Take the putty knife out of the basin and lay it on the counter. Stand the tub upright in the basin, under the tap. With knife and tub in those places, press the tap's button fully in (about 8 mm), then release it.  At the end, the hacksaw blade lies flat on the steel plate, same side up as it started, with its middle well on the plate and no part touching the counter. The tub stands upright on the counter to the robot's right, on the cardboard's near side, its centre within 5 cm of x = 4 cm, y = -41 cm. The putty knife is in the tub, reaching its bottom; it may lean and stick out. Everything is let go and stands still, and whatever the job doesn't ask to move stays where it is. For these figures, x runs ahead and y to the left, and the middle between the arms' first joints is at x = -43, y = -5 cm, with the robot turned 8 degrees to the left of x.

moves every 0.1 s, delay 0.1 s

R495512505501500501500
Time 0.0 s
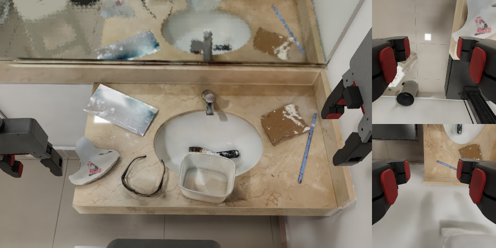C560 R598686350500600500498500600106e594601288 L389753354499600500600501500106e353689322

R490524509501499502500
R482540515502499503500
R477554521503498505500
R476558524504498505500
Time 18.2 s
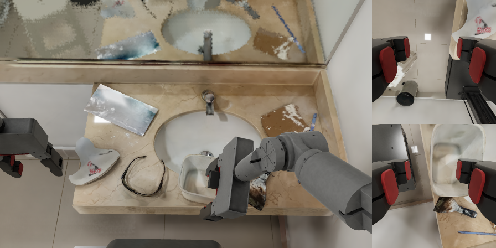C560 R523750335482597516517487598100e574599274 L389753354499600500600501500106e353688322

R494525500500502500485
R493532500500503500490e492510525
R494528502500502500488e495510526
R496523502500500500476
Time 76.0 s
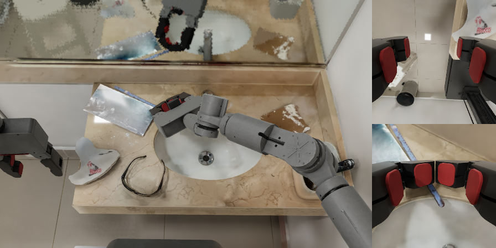C560 R486781433471571564587491549001e567667330 L389753354499600500600501500106e353688322

R497507500
R498507500
R500505500
R500503500
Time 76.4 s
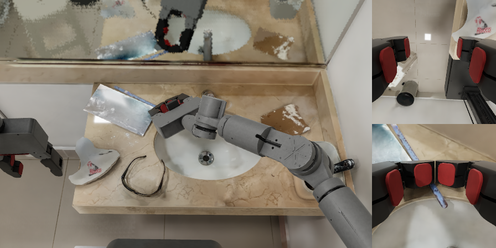C560 R484783433470571564587492549001e566669329 L389753354499600500600501500106e353688322

hold
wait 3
R501501500
R501503500
R500502500
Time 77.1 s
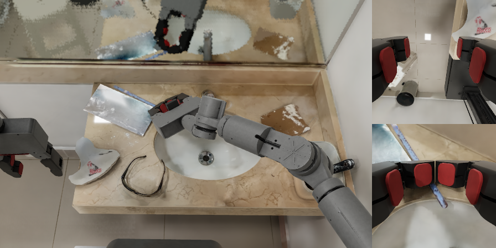C560 R484783433470570565587492549001e566669329 L389753354499600500600501500106e353688322

hold
hold
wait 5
R503501498
R505501497
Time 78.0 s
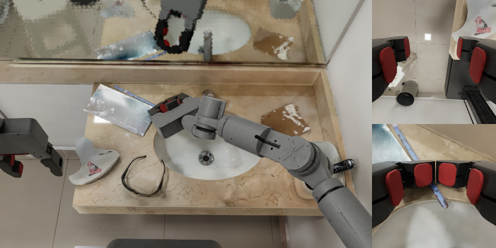C560 R484783433470570565587492549001e566668329 L389753354499600500600501500106e353688322

R507502496
R510502495
R511501495
R513501494
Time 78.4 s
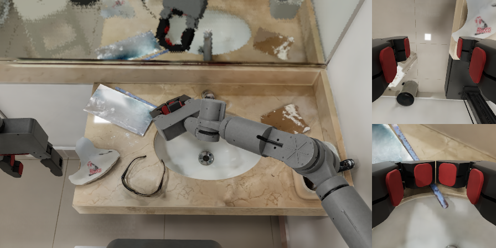C560 R487783431470570564587493549001e568665329 L389753354499600500600501500106e353688322

R513501494
R513500494
R508493496
R504485499e510491503
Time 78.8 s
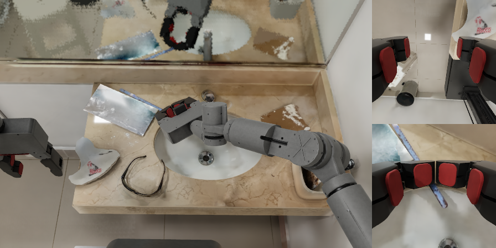C560 R492783428470571564587492549001e570661330 L389753354499600500600501500106e353688322

R501485501e510494503
R501489501
R501494500
hold
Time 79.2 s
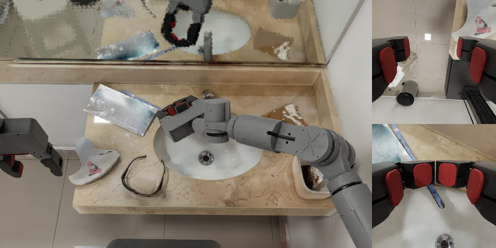C560 R492779428470571564587492549001e572658330 L389753354499600500600501500106e353688322

hold
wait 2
R502495495503499496514
R503490490505497492509
R505483483508493487525
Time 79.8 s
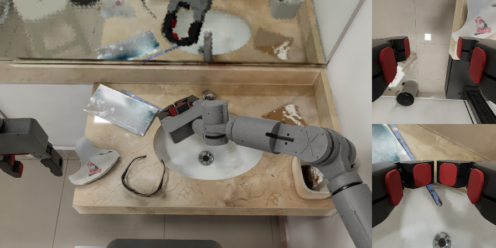C560 R494777426473570566585485550013e569654328 L389753354499600500600501500106e353688322

R508479479511492483524
R507482482512492482523e481487486
R508488487511492482528e486499492
R507494488510492483524
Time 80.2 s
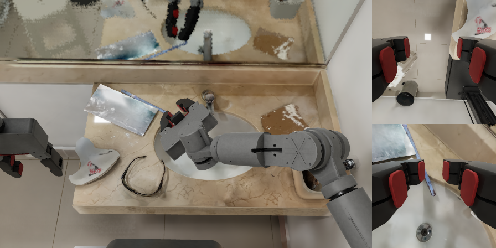C560 R497770418483565574572457555036e562650323 L389753354499600500600501500106e353688322

R508495490511493483534
R507496489511492483525e503526510
R508497488510492483527
R506502490509493485519
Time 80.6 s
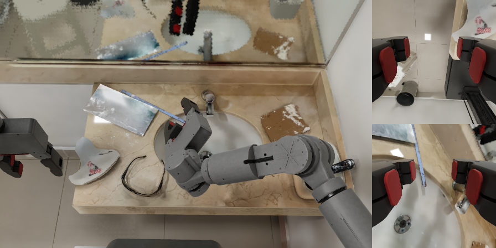C560 R500769413489558581553435554090e559656324 L389753354499600500600501500106e353688322

R506505494509494486520e501537507
R504514499508494487505
R502521503506495489500
R500516504505496492500
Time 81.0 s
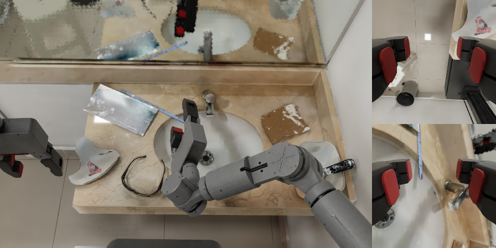C560 R502774413492548587531418548106e559672326 L389753354499600500600501500106e353688322

R500515502503498495500
R499508501
R500502500
hold
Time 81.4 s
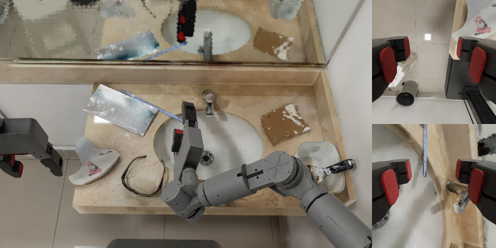C560 R503777413493546589527415546106e559681326 L389753354499600500600501500106e353688322

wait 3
R499506504
R499511507
R499513507500499500488
R499511507500499500488
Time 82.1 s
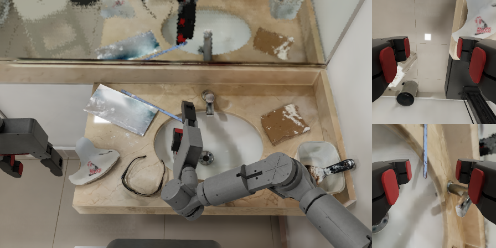C560 R502780415492546589527415546088e559683325 L389753354499600500600501500106e353688322

R499508507500500500484
R500507507500500500493
R499504504500500500496
R499501501499500500480
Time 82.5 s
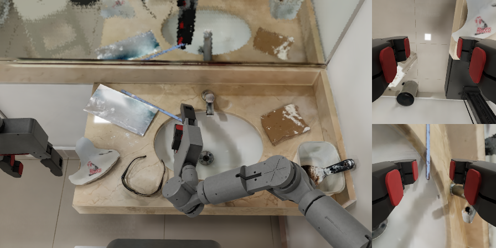C560 R502783418493546589527415546056e560685325 L389753354499600500600501500106e353688322

R500501500500500500496
R500501501500500500480
R500501500500500500488
R501501500500500500495
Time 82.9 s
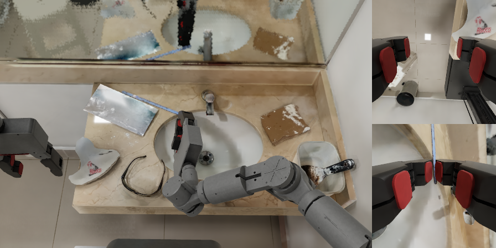C560 R502784418493546588527415546015e559685325 L389753354499600500600501500106e353688322

R500500501500500500496
R500500501500500500483
R500501501500500500496
hold
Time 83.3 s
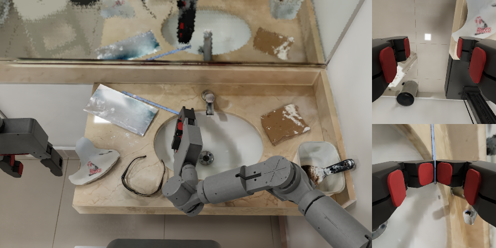C560 R502783419493546589527415546001e559685325 L389753354499600500600501500106e353688322

R500499501
hold
R500500501
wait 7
R500499498
R500497494
R501495490500500500514
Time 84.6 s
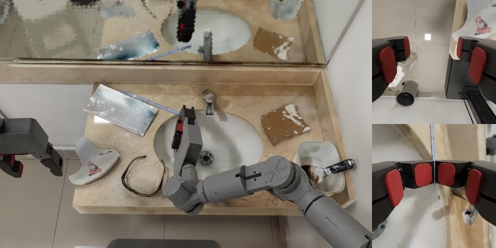C560 R502783418493546589526415546001e560685325 L389753354499600500600501500106e353688322

R502494489500500500507
R503496494500499499523
R504499499500499499522
R504500501500499499524e496489499
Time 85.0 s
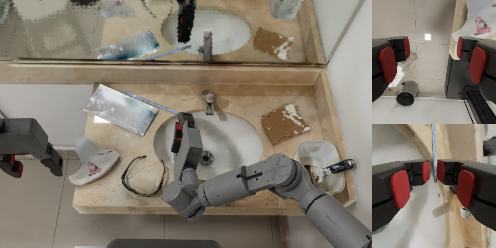C560 R503781415492546588525415546015e560682325 L389753354499600500600501500106e353688322

R504501501500498499530e494487498
R505501500500499499523
R503500501500499499532
R503501501500498499523
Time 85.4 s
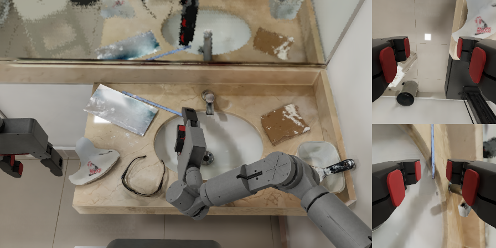C560 R504781415491546588523415547063e559679325 L389753354499600500600501500106e353688322

R503501501500498499527
R502503505e494495497
R500505508500500500508e493498495
R499506510500500500492
